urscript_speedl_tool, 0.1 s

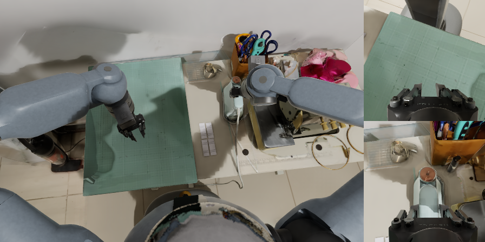R 222 780 395, 0 94 34, 100 0 -1, 41. L -158 779 219, 11 97 -21, -89 0 -46, 28. Camera 893, 0 94 35, 100 0 0

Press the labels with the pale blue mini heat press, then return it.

speedl(in_tool([-0.012, -0.011, 0.003, 0.00, 0.00, 0.00]), a=5) # right
rq_move(255) # right
speedl(in_tool([0.000, 0.000, 0.000, 0.00, 0.00, 0.00]), a=5) # left
rq_move(184) # left
